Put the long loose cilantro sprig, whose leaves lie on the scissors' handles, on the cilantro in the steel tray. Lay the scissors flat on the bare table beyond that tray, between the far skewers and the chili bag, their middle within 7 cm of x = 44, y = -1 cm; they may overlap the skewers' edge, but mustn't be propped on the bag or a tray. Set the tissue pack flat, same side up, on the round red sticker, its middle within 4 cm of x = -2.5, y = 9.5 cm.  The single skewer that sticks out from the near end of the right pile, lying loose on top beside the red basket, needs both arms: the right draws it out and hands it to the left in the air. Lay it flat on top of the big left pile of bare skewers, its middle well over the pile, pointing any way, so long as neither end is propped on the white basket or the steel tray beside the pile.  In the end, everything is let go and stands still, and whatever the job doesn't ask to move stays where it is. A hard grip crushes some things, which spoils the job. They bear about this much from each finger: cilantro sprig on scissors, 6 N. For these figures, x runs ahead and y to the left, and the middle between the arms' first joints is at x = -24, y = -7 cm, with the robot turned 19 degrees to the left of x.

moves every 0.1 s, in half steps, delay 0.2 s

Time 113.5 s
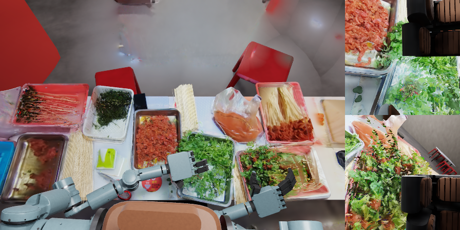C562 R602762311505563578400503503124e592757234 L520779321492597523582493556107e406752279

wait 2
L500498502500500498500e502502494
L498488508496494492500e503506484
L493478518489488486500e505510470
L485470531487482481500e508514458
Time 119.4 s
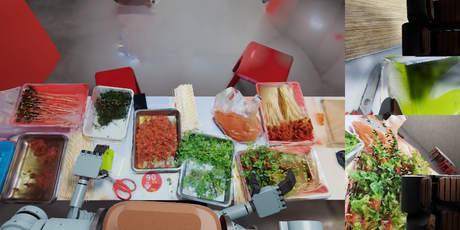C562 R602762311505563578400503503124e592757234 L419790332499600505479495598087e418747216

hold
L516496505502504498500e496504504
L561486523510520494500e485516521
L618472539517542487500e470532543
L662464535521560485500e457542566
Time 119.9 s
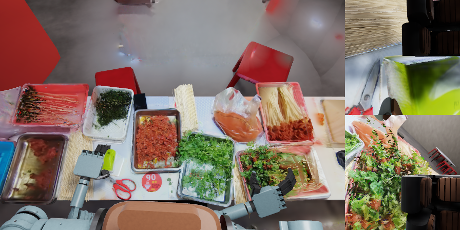C562 R602762311505563578400503503124e592757234 L425788334502600508485492599088e416748218

L685462514523574487500e446546585
L683472482522584493500e439542603
L660494449518592501500e433534615
L613524423510590510500e431520621
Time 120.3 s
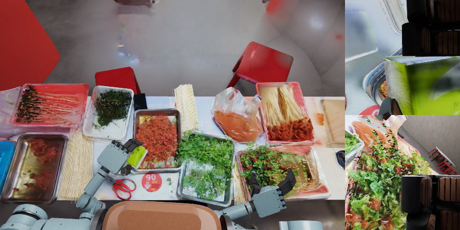C562 R602762311505563578400503503124e592757234 L464781336520596517536476590088e406756235

L558546417503582520500e433506617
L508564422499572526500e439494609
L469564439497558528500e448486590
L454554460493542526500e459484570
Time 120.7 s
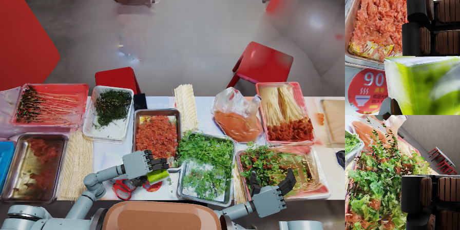C562 R602762311505563578400503503124e592757234 L479790318517598507585482550088e393758257

L467530483497522516500e478488541
L486512495500508506500e491496514
hold
hold
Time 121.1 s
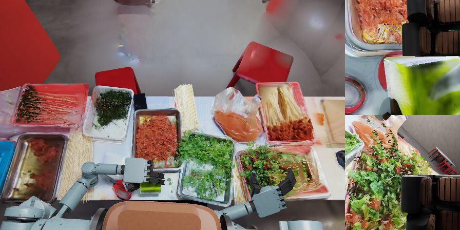C562 R602762311505563578400503503124e592757234 L473798312505600501595495532088e386756268

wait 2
L500512502
L502524504
L502526502
L502524502
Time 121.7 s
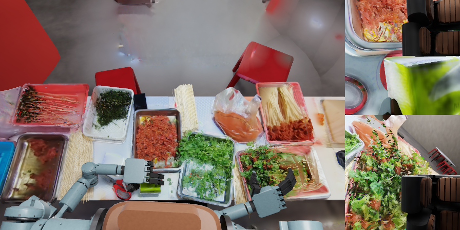C562 R602762311505563578400503503124e592757234 L472801312505600502595495531087e387756269

L502524504
L502524504
L502526502
L500518502
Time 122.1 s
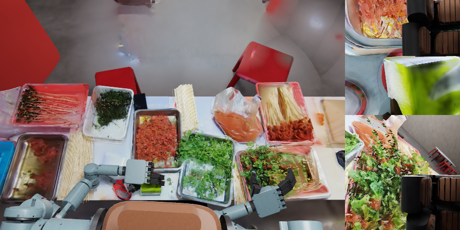C562 R602762311505563578400503503124e592757234 L473806313505600502595495531087e390756271

L500512502
L500516502
L502510502
hold
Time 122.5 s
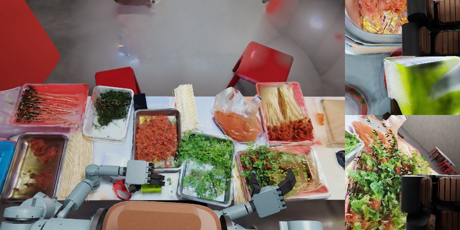C562 R602762311505563578400503503124e592757234 L473810313505600501595495531087e392756272

L500498500500500500529
L500498500500500500529
L500500500500500500511
hold
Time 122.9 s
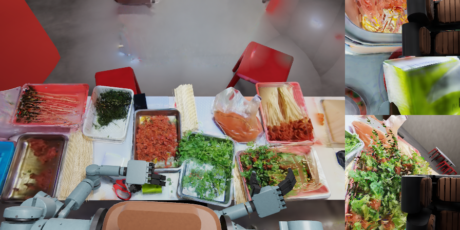C562 R602762311505563578400503503124e592757234 L473810313505600501595495531107e393756273

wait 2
L494456500
L488410499
L468404499504500500470
L454410502502500500470
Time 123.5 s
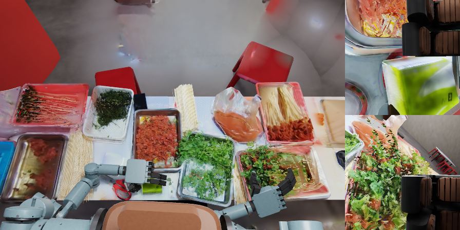C562 R602762311505563578400503503124e592757233 L472801313504600500595496531107e387755271

L448412502502500500467
L444414503502500500473
L468452501
L492492502
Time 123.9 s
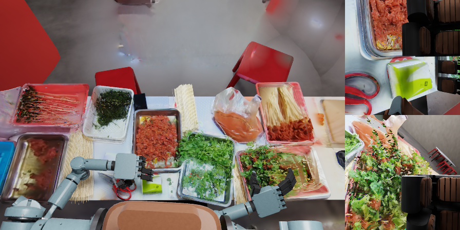C562 R602762311505563578400503503124e592757233 L461781313505600500595495531043e376754268

hold
hold
L498504504500496498500e502502492
L489516517502484490500e511512467
L471534531501468484500e521520437
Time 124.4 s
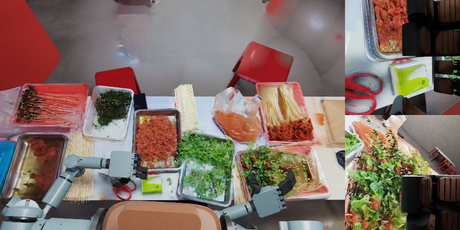C562 R602762311505563578400503503124e592757233 L460780314506600502594494532045e374753265

L447556534499454484500e528522415
L419576526497444488500e529516397
L392592509498440496500e529506393
L379596487496442504500e525498399
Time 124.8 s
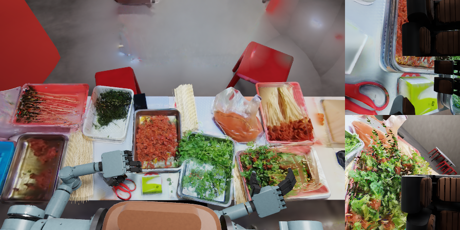C562 R602762311505563578400503503124e592757233 L449791322515599509578483561045e378756251

L391580477496452508500e520492419
L429548477496472508500e512494451
L473518485496492502500e503496482
L498504496
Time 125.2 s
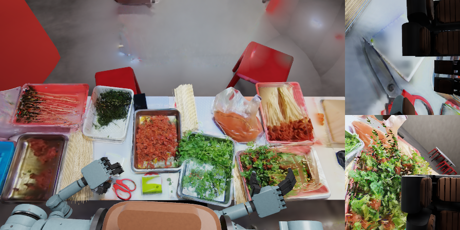C562 R602762311505563578400503503124e592757233 L427807319507599511553488584046e382756235

hold
hold
hold
L500510502e504502504
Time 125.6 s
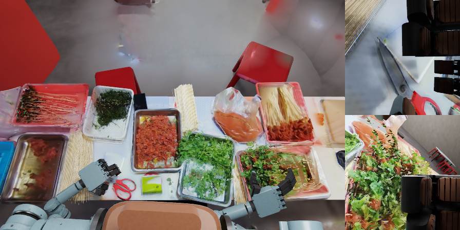C562 R602762311505563578400503503124e592757233 L426807319507599511553487584046e383756235

L502534502e511506518
L506550500500498500500e515508525
L506538500e513506519
L504514500e504502508
hold
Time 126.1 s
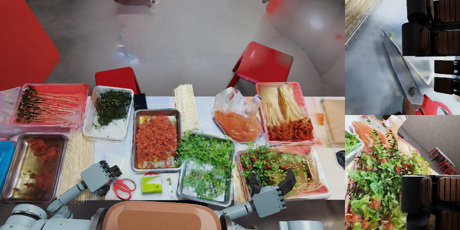C562 R602762311505563578400503503124e592757233 L427816319506599511552487584046e385757238

hold
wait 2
L500502500
L500504500
L500500500
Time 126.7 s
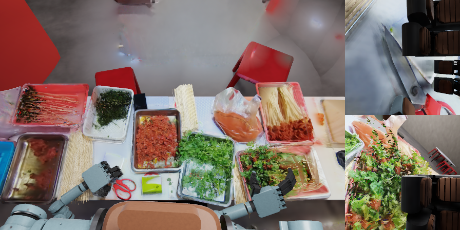C562 R602762311505563578400503503124e592757233 L427816319507599511553487584046e385758239

L500500500
hold
hold
L500502500500500500489
L500504500500500500489
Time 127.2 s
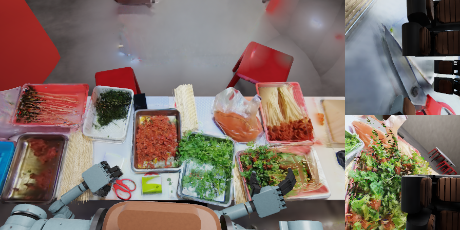C562 R602762311505563578400503503124e592757233 L427816319507599511552487584046e385758239

L500506500
L500506500
L500504500
L500504500500500500489
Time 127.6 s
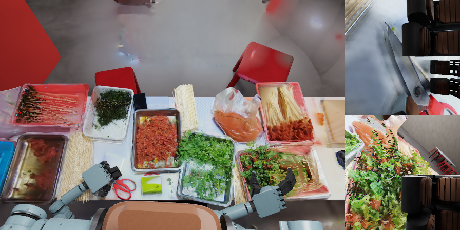C562 R602762311505563578400503503124e592757233 L427817319507599511552487584034e385758240

L500506500500500500489
L500504502
L500502502
L500502500500500500491
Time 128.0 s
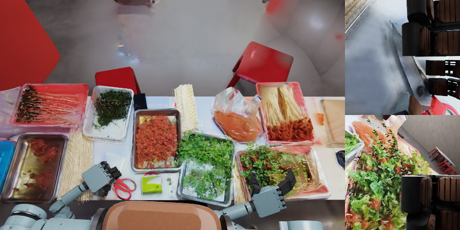C562 R602762311505563578400503503124e592757233 L427817319508599511552487584024e385758240

L500502500500500500491
hold
hold
hold
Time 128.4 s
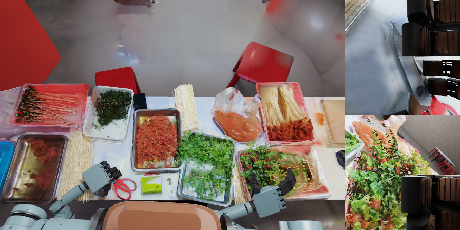C562 R602762311505563578400503503124e592757233 L427817319508599511552486584021e385758240

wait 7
L500490500
L498478500
L500462500
L500450500
L504440504
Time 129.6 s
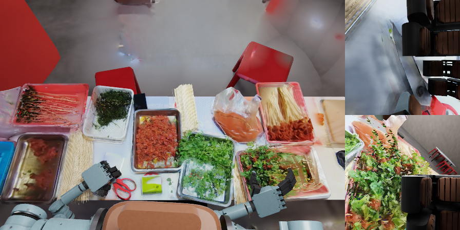C562 R602762311505563578400503503124e592757233 L428813319508599510552487584021e385757237

L508432508
L515430517
L523428525
L513460515
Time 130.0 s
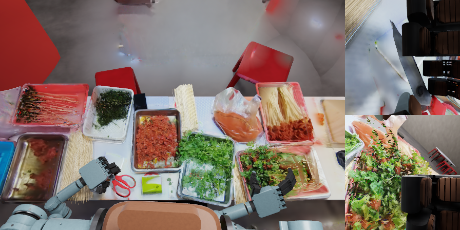C562 R602762311505563578400503503124e592757233 L430798321508599510552487584021e383755232

L502492504
hold
hold
hold
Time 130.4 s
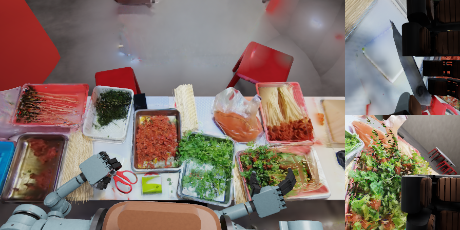C562 R602762311505563578400503503124e592757233 L432793323508599511552487584021e383756232

L507502514500496500500e508504508
L530508549500488496500e529512529
L564512589500482490500e555522558
L603510615497482488500e576522583
L642498624495486488500e591514602
L667484613496494494500e595500606
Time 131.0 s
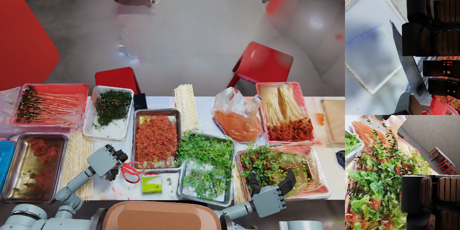C562 R602762311505563578400503503124e592757233 L444796340510599511541486590021e393758242

L682464592498502500500e591486606
L673452568502508504500e578476593
L636454542504510508500e561474571
L581468522502508506500e536482542
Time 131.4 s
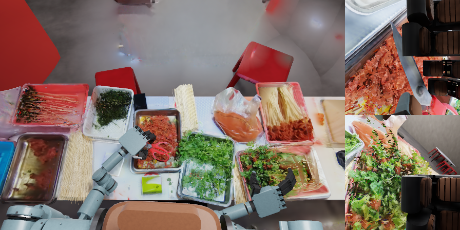C562 R602762311505563578400503503124e592757233 L480792360510599509540488591021e409757261

L532484509e513492515
L506496504
hold
hold
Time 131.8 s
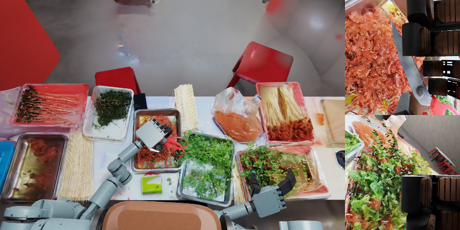C562 R602762311505563578400503503124e592757234 L491788363508599510544488589021e416755269

hold
R494500510500496502500e502500504
R480498535498490506500e503502522
R457496566498480510500e504504544
R430488595499468514500e505504564
R405480610495460514500e508500582
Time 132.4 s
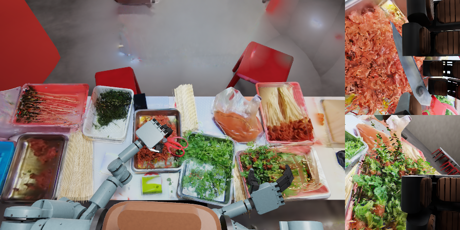C562 R597762319496564577400498496124e592757240 L491788363508599510544488589021e416755269

R377472620493450512500e506494596
R349466619492438506500e509484606
R330464600490432496500e509474610
R317466576487428487500e507462614
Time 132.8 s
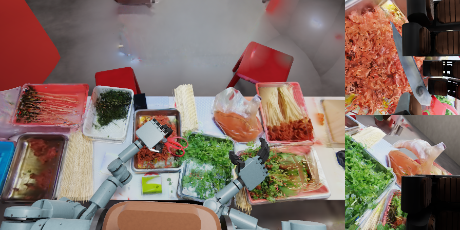C562 R570758344462567564410488459124e594755258 L491788363508599510544488589021e416755269

R320480548487428479500e507452610
R335498523485430469500e507444606
R358522500482434459500e506436598
R395542487484442455500e506432586
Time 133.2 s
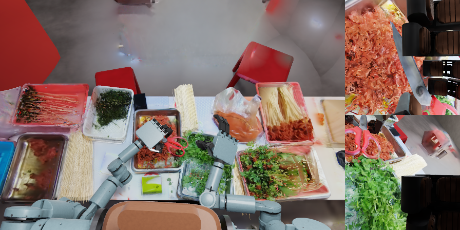C562 R531755355449581528442492419124e595746281 L491788363508599510544488589021e416755269

R429558477484450453500e505432574
R463564478484460453500e505436562
R493562482486468457500e504440550
R509556486488476464500e506450538
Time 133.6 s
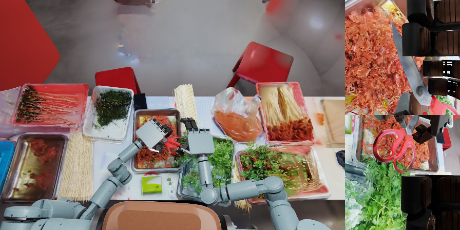C562 R514768350477597499475493403124e597733297 L491788363508599510544488589021e416755269

R516542491491484472500e503464526
R512524497495492484500e501478514
R504506500e500492504
hold
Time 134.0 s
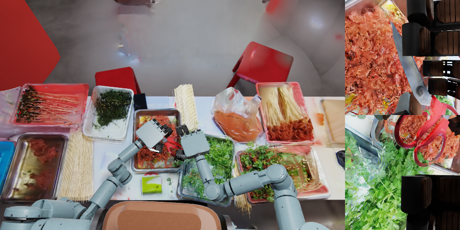C562 R516777348498600491487491401124e597725304 L491788363508599510544488589021e416755269

hold
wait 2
R496514502500502498500e490506496
R486544505498506498500e469520489
R478562505500508500500e457528482
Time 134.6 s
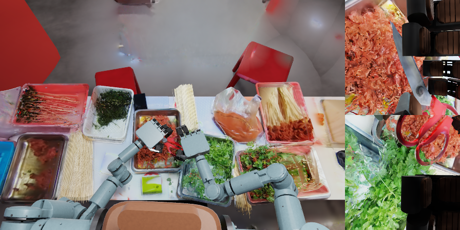C562 R517779349499600491485491401124e596725303 L491788363508599510544488589021e416755269

R480548503e463524484
R492518500e488510493
R498504498
hold
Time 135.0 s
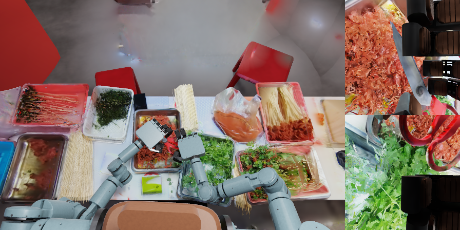C562 R514788349500600490483490402124e590729301 L491788363508599510544488589021e416755269

hold
hold
R498500500500500500483
R496500502500500500483
R496500502
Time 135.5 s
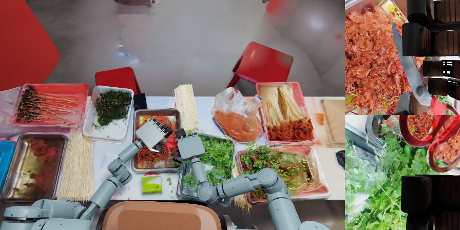C562 R513788349500600491483491402113e590729301 L491788363508599510544488589021e416755269

R496500502
Re505516488
R498500500500500500469e507516488
R500502498498502502469
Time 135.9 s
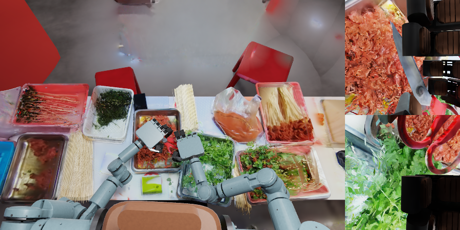C562 R512788349500600491483491402106e590729301 L491788363508599510544488589021e416755269

R500500500500500500488
R500500500500500500488
R500500500500500500488
hold
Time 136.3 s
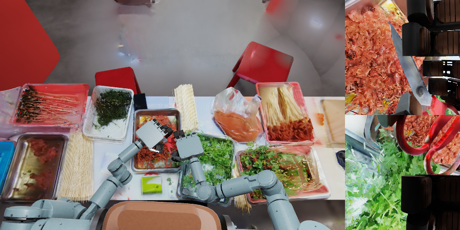C562 R512788349498600490483490402098e590731300 L491788363508599510544488589021e416755269

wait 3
L500500500500500500526
L500500500500500500526
L500500500500500500509
hold
